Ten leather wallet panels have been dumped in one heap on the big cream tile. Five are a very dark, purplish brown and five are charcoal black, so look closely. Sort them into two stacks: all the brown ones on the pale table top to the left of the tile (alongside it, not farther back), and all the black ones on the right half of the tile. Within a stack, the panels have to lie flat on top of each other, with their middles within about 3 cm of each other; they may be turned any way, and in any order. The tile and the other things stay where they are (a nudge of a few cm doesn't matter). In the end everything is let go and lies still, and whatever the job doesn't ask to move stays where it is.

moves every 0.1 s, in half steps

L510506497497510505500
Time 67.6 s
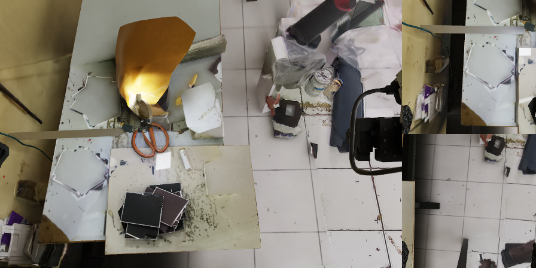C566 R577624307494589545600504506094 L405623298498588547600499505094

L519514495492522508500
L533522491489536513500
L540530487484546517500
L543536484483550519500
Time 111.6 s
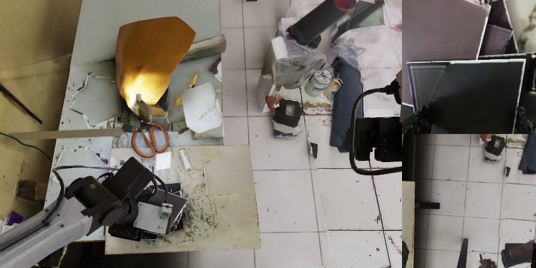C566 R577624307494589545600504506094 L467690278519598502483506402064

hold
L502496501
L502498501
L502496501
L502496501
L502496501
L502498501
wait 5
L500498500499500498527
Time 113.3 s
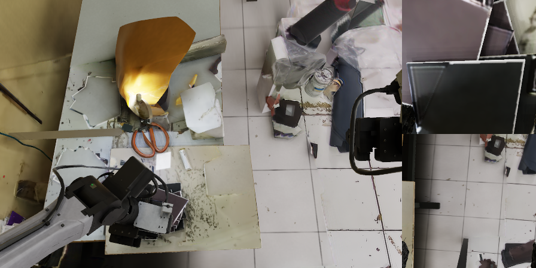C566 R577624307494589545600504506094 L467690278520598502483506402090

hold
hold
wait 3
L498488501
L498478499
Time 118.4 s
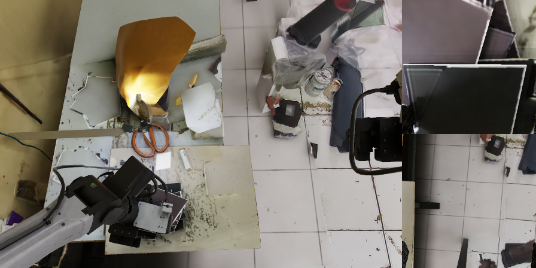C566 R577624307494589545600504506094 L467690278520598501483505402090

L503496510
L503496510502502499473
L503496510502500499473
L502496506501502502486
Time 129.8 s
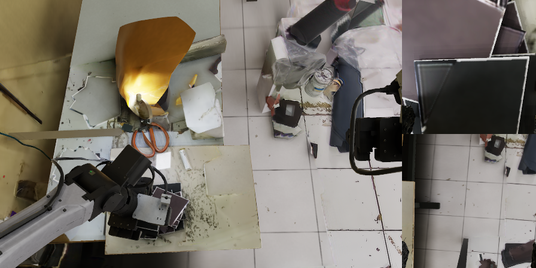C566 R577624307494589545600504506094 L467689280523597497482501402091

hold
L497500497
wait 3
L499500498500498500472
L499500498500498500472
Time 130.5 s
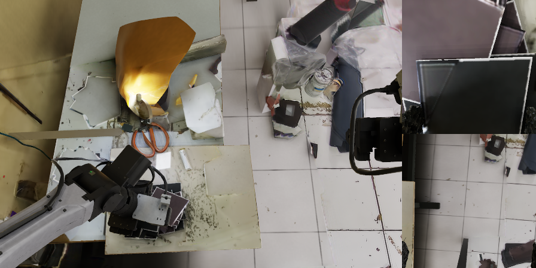C566 R577624307494589545600504506094 L467689280523597496482500402070

L499500498500498500486
hold
hold
hold
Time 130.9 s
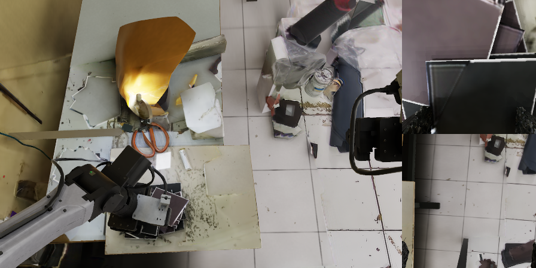C566 R577624307494589545600504506094 L467689280523597496483500401063

hold
hold
hold
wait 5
L501498502500500500528
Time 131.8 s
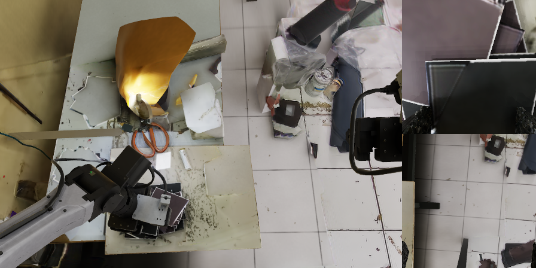C566 R577624307494589545600504506094 L467690280522597496484500401070

L501498502500500500528
L501498502500502500514
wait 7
L500486500
L500476500
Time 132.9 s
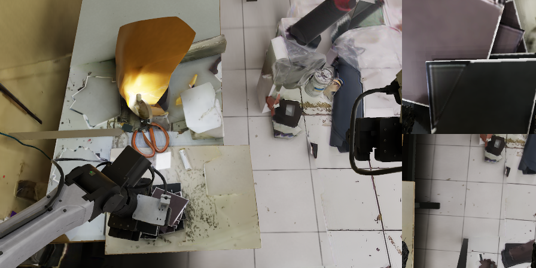C566 R577624307494589545600504506094 L467689280522597496484500401091

L500474500
L498476501
L497484497
L497490497
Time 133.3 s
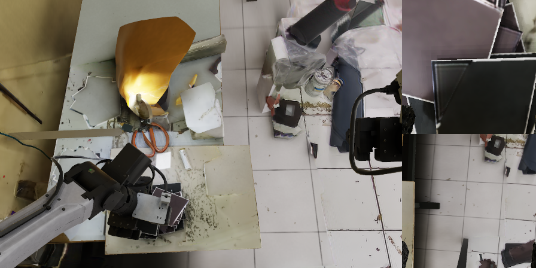C566 R577624307494589545600504506094 L467688280522597496483499401091

L499496496
L499500498
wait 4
L499504498
L499508498
L499510498
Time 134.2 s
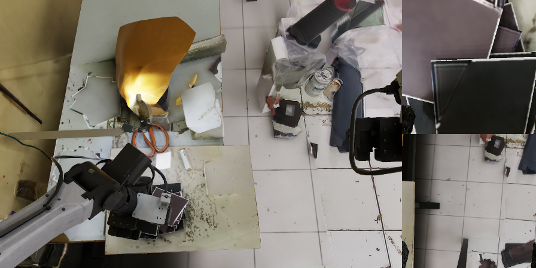C566 R577624307494589545600504506094 L467688280522597496483499401091

L499514498
L499512498
L500510500
L500508500
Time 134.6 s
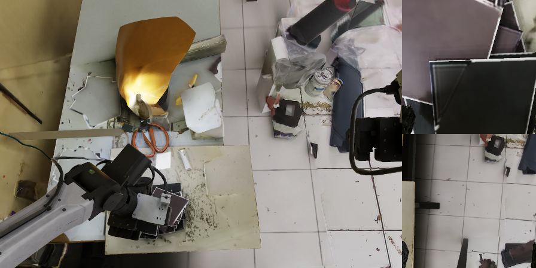C566 R577624307494589545600504506094 L467688280522597496483500401091

L499508498
L499508498
L499508498
L499508498
L500506500
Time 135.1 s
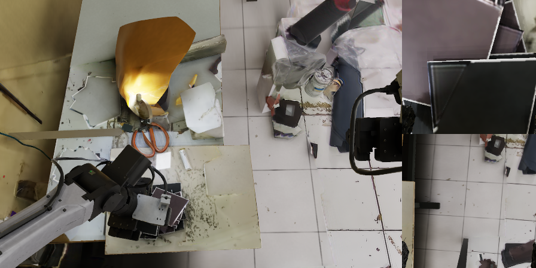C566 R577624307494589545600504506094 L467689280523597496483500401091

hold
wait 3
L498492499
L498480499
L496478495
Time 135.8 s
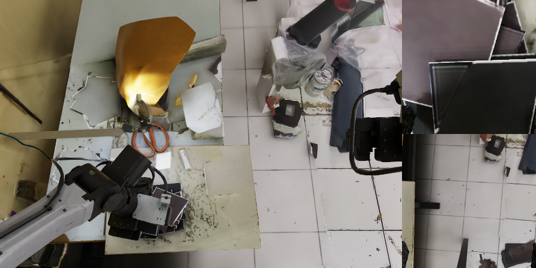C566 R577624307494589545600504506094 L467689280523597496483500402091

L497476490
L497476488
L496478487
L497486488
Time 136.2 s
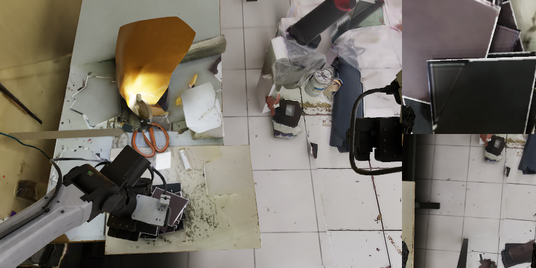C566 R577624307494589545600504506094 L467688280523597497483501402091

L497494488
L495498489
L497496490
L498494494
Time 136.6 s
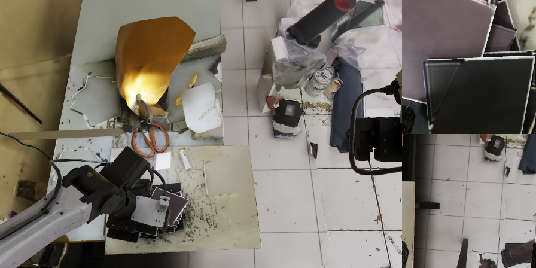C566 R577624307494589545600504506094 L467688279523597496482500402091

L498494494
L498492494
L498494494
L498494494
L498494494
L496494495
L496496495
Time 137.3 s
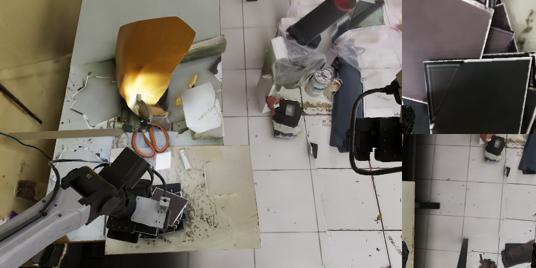C566 R577624307494589545600504506094 L467688279523597497482501402091

L496500495
L497502497
hold
hold
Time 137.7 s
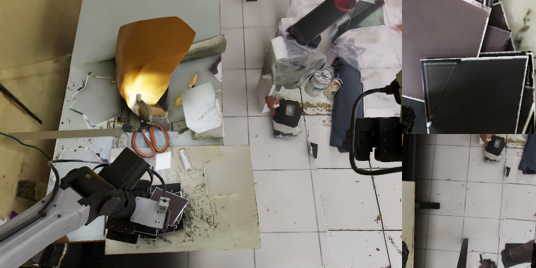C566 R577624307494589545600504506094 L467688278523597496483500402091

L500504500
L500508500
L500512500
L501514502
L504510505
L507506509
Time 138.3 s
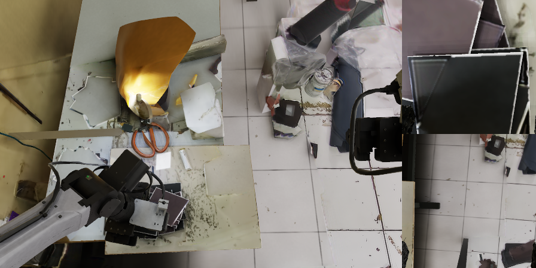C566 R577624307494589545600504506094 L466689277522597495483498401091

L507506510
L507504510
L507504510
L507504509
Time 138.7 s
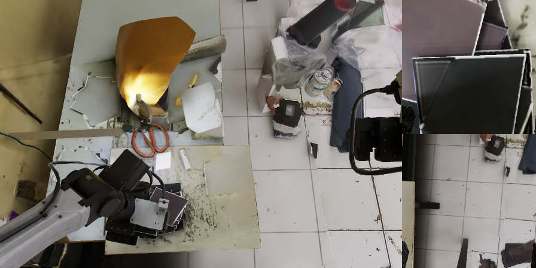C566 R577624307494589545600504506094 L466689278522597496483500401091

L504506505
L503506503
L501504502
hold
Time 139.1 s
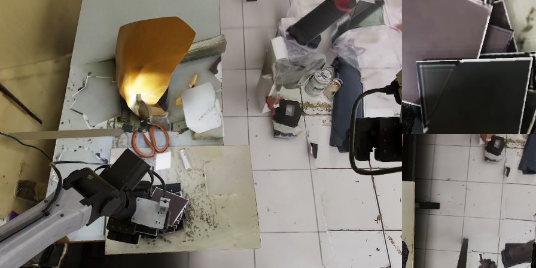C566 R577624307494589545600504506094 L467689278523597496483500401091

hold
hold
hold
L500500500500500500472
L500500500500500500472
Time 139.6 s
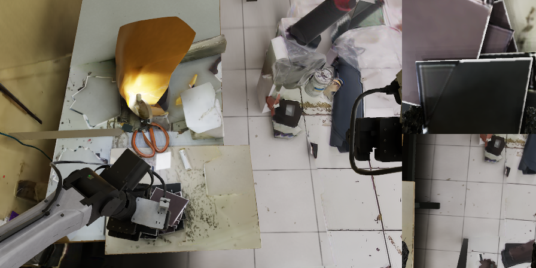C566 R577624307494589545600504506094 L467689278523597496483500401070

L500500500500500500486
hold
hold
hold
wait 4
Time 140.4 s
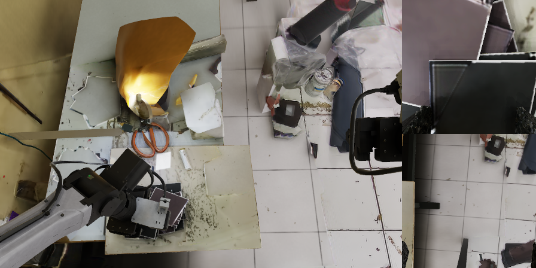C566 R577624307494589545600504506094 L467689278523597496483500401063

L500500500500500500527
L500500500500500500527
L500500500500500500514
hold
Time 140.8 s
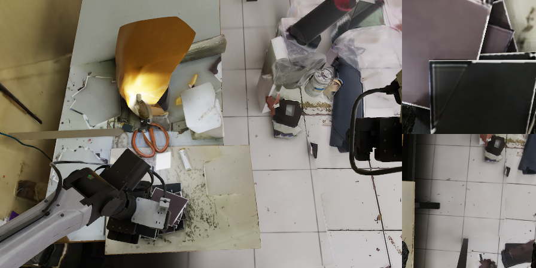C566 R577624307494589545600504506094 L467689278523597496483500401090

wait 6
L500488500
L498478501
L498476501
L498474501
L501476502
L501480502
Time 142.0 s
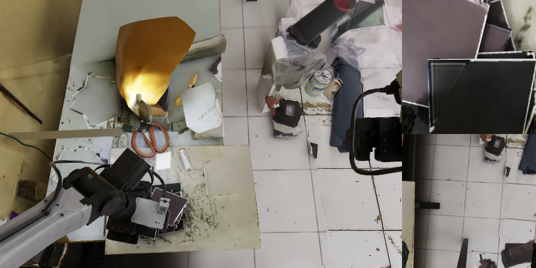C566 R577624307494589545600504506094 L466689278522597495483499401090

L501486502
L501492502
L501492502
L501492502
L501492502
L501492502
L501492502
L501492502
L501492502
L501492502
L501492502
L501492502
L501492502
L501492502
L500494500
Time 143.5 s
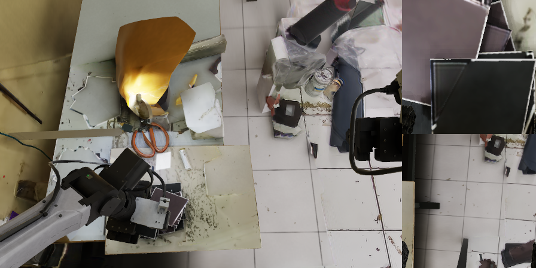C566 R577624307494589545600504506094 L467688278523597496483500401090

L500498500
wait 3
L500504500
L502508499
L502512499
L502514499
L500514500
L500514500
L500514500
L500514500
L500514500
L500514500
L499514498
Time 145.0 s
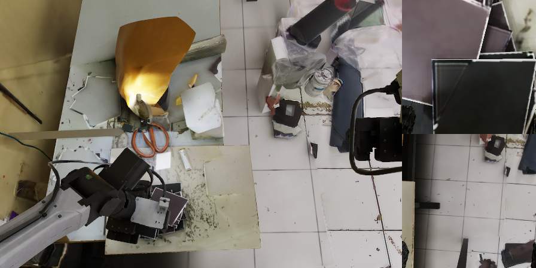C566 R577624307494589545600504506094 L467688278523597497483501401090

L499512496
L499510496
L497508497
L498506499
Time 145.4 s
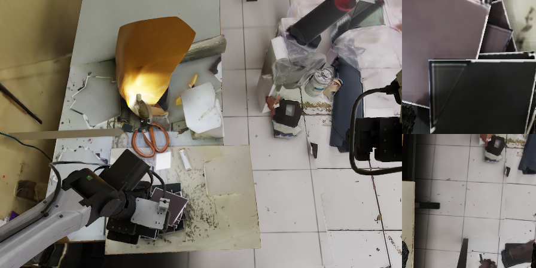C566 R577624307494589545600504506094 L467689278523597496483500401090

hold
hold
hold
hold
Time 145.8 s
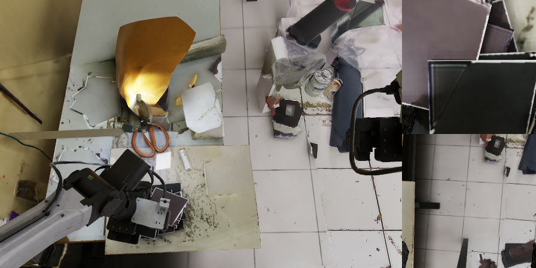C566 R577624307494589545600504506094 L467690278523597496483500401090

hold
L500486500
L500472500
L499446498502500501500
L498418499505502505500
L493398496508504506500
L485392492511504509500
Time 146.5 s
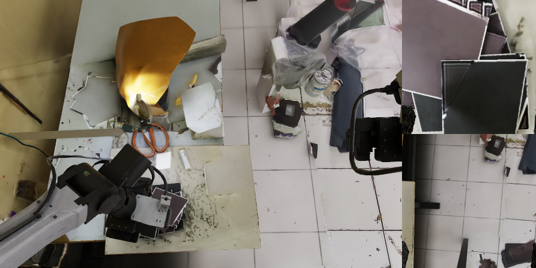C566 R577624307494589545600504506094 L468681279523597497481502402090

L475410486509502510500
L472430483505502511500
L473454485503500510500
L481466491502500508500
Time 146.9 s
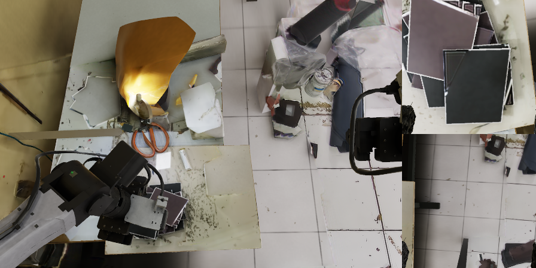C566 R577624307494589545600504506094 L466674277520598498480502402090

L486470494504500505500
L489470499507500502500
L492470502507500502500
L492472502509500502500
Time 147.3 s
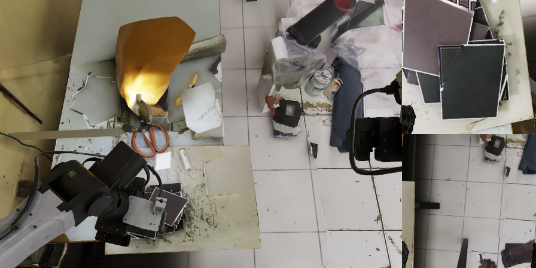C566 R577624307494589545600504506094 L465673277518598498480501402090

L494474502507500502500
L496484499
L498494501
hold
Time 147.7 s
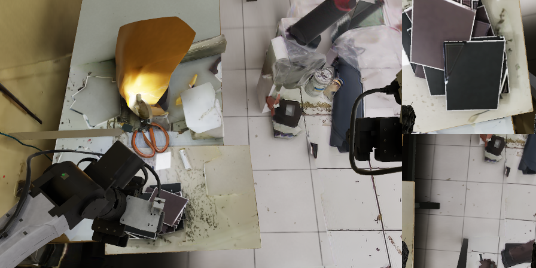C566 R577624307494589545600504506094 L464670277518598500480504402090

hold
hold
hold
L504522501
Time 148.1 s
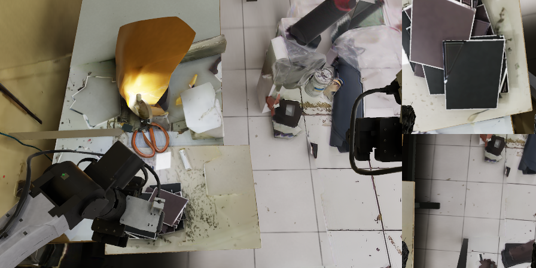C566 R577624307494589545600504506094 L464670277517599500480504402090

L506540500501500498500
L508564500
L506580500503500497500
L510576506505500496500
